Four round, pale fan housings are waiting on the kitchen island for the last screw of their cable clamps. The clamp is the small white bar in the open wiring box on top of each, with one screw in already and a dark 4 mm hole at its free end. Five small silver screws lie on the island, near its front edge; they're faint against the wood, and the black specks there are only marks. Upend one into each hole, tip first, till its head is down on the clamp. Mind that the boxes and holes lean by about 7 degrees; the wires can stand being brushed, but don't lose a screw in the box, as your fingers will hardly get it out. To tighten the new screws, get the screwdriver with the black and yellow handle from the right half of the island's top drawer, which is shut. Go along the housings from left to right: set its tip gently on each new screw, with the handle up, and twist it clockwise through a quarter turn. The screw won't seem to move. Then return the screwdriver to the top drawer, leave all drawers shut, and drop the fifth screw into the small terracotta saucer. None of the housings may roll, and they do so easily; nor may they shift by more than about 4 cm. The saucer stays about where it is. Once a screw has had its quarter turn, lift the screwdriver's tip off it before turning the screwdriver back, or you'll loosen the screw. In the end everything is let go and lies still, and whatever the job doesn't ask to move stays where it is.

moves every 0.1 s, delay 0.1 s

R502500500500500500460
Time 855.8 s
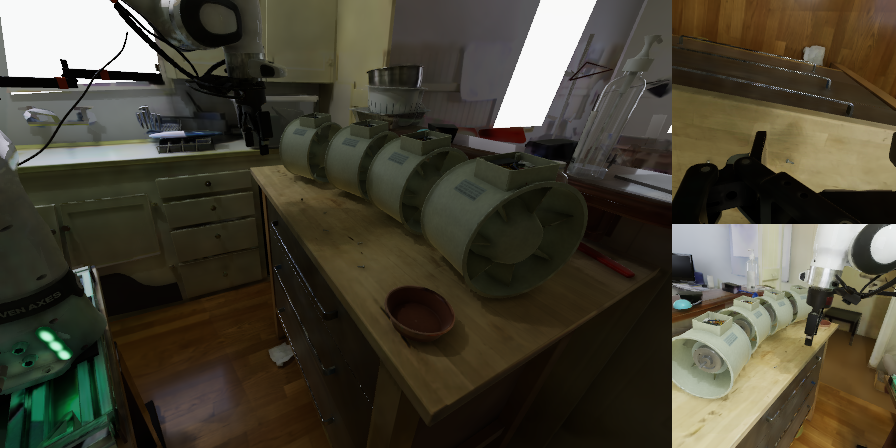C527 R450543431502600507438496578088e373445339

R505500500501501499460
R512499500501502498460
R519498500502503496460
R531497500503506494460
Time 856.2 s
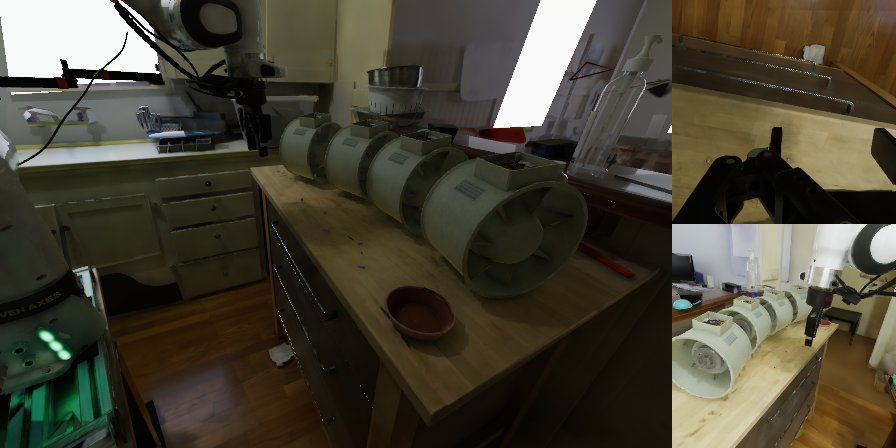C527 R451542431502600507438496579063e374445339

R541496500503508492462
R549495501503510490471
R550494503503510490480
R541494504502508492489
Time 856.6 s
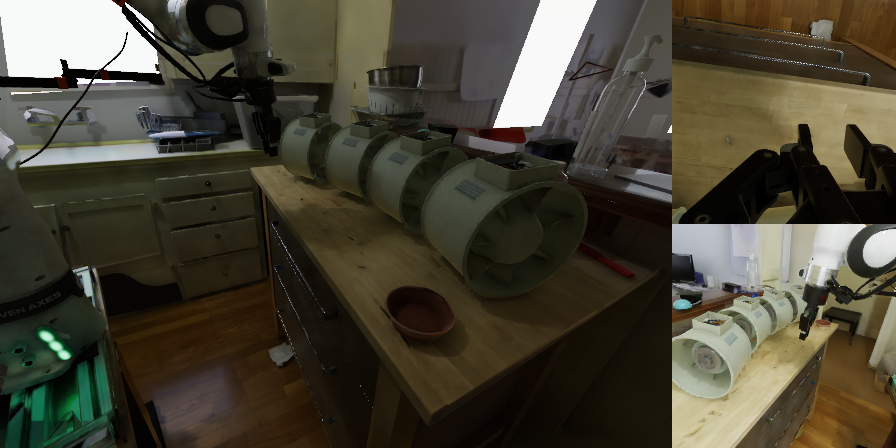C527 R459542431509599510443496582031e375445339

R536495505502507494500
R533495505501506495500
R531495504501505495500
R529496504500505495500
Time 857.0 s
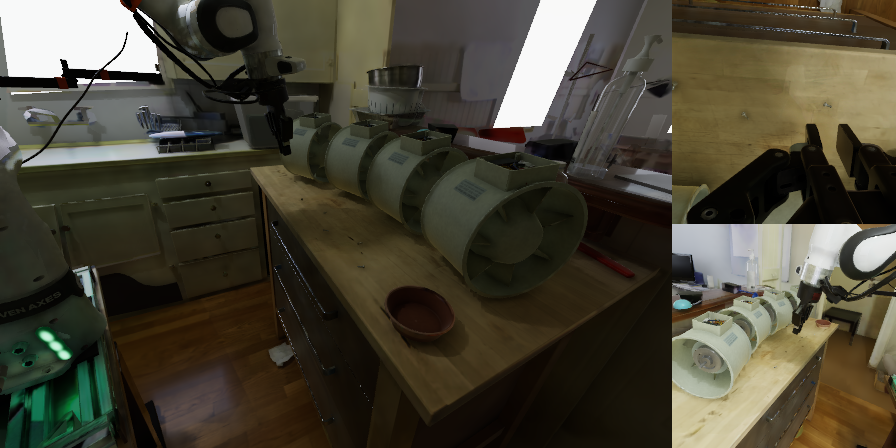C527 R470541432516598512449498586020e377445342

R522497503500504496500
R519497503500503497500
R518497502500503497500
R519497502500503497500
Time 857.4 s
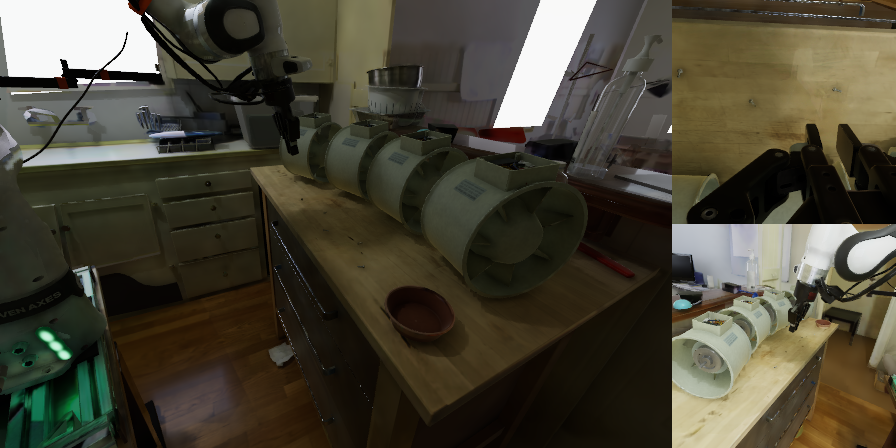C527 R474541432519597512452498588020e379445343

R520497501500503497500
R517498501500502497500
R517498501500502497500
R516498501500502497500
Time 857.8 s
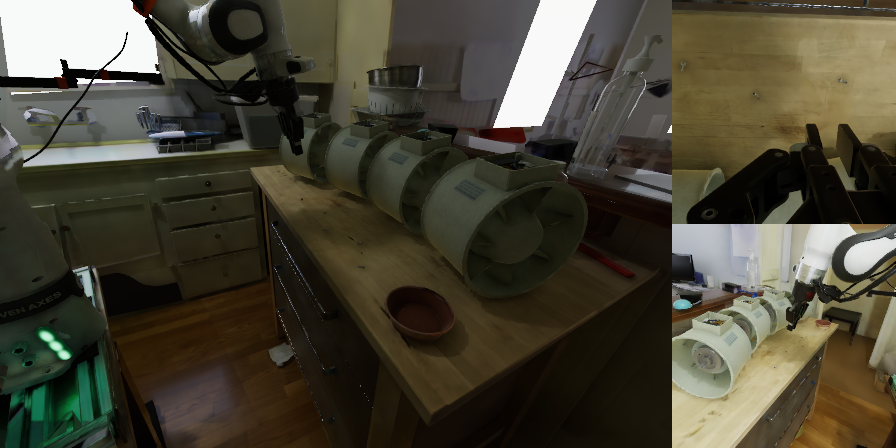C527 R477541432521597512454499589020e381445344

R514497501500502498500
R512497501
R511497501
R510497501
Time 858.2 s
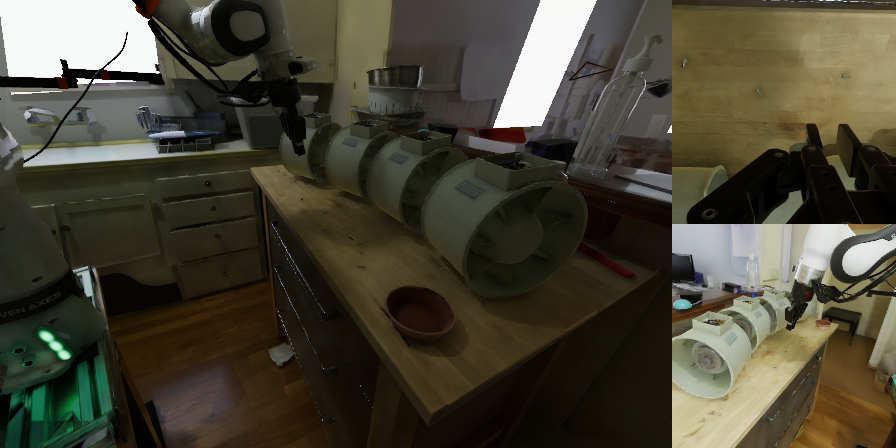C527 R478541432522597512454499589020e381445345

R509497501
R508498501
R505499501
R503500501
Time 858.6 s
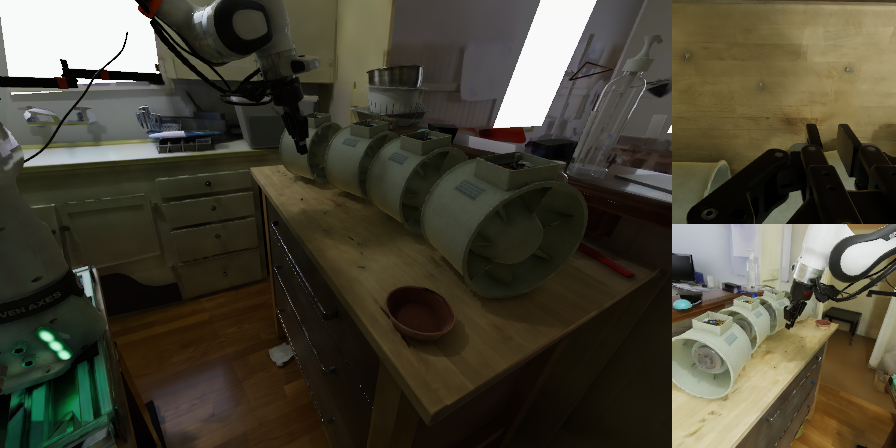C527 R480540432523597512455500589020e382445345

hold
hold
hold
hold
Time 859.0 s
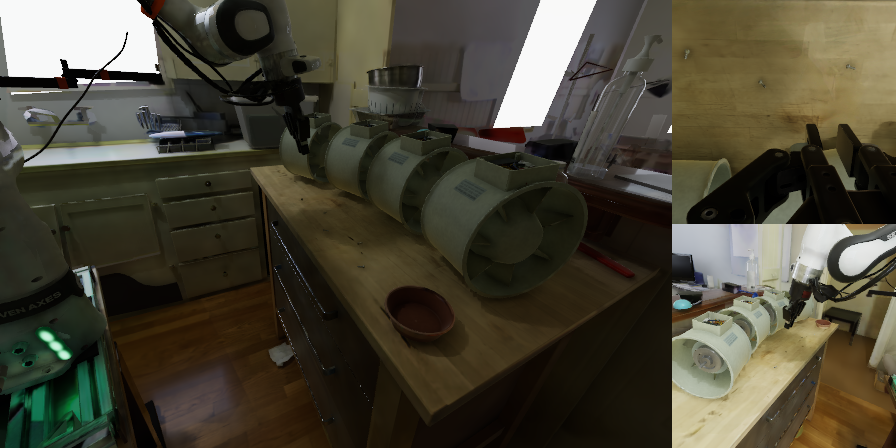C527 R481540433523597512455500589020e383445346

hold
R499501500501499499500
R499502501502498499500
R499506502505494499500
R499510502508491500500
R497515503512487500500
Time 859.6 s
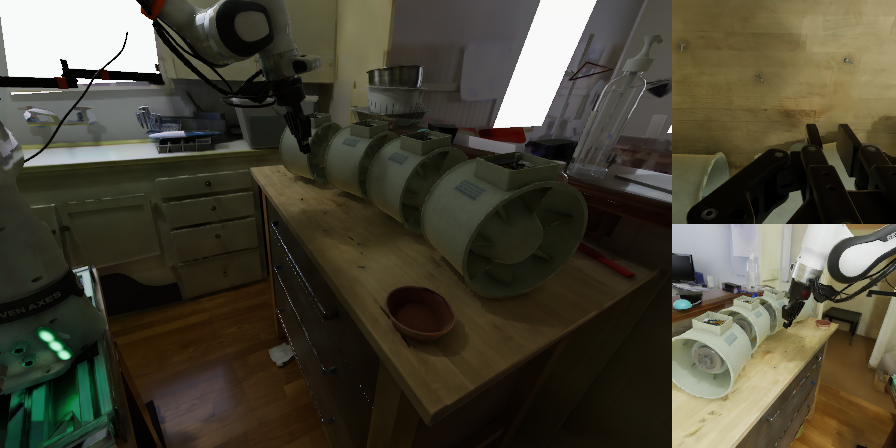C527 R482540434524596515453498589020e383445345

R496518504515484499500
R493519505516481498500
R490520506516480497500
R489519507514479495500
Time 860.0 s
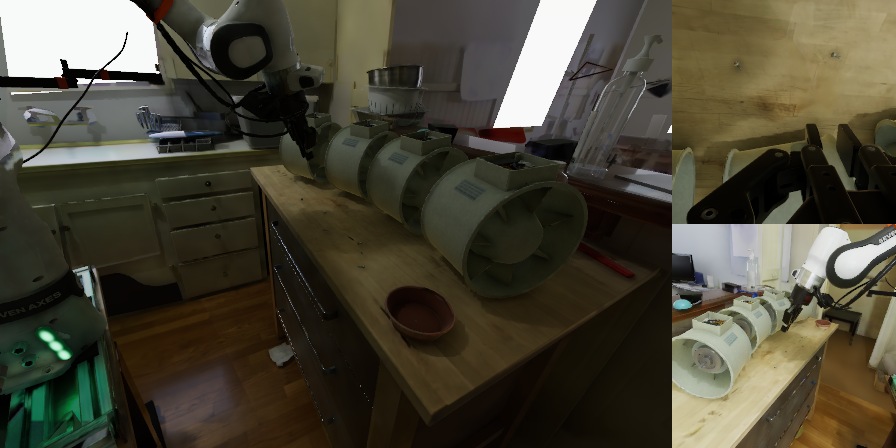C527 R483545436522592532441486579020e383445345

R489519509513478493500
R489519510512478490500
R490518511511478489500
R491518511509480487500
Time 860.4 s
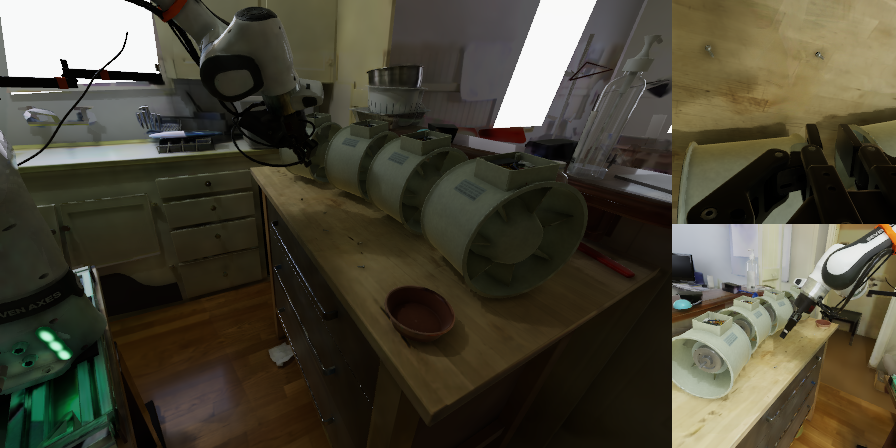C527 R481550439518585549425480563020e385446345

R492517511508481486500
R493516513507482485500
R494516514507482484500
R497517515506484485500
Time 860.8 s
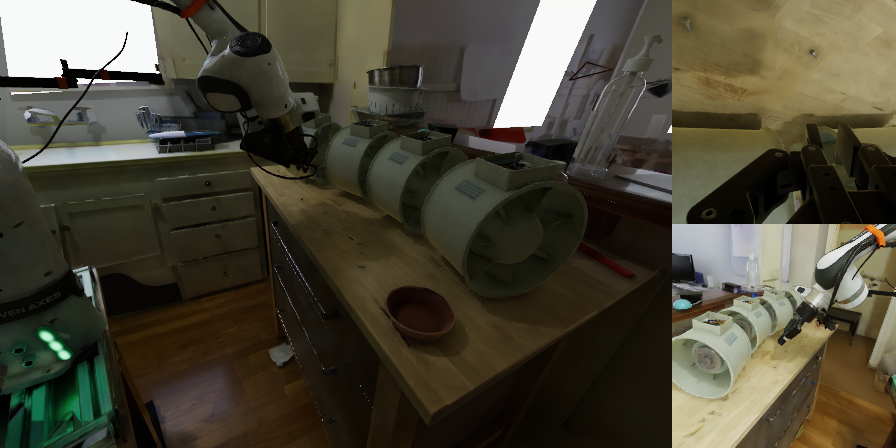C527 R478555443518577561412485545020e388446348

R500516515506486486500
R502513513504489489500
R503511513504492491500
R502509512503493493500
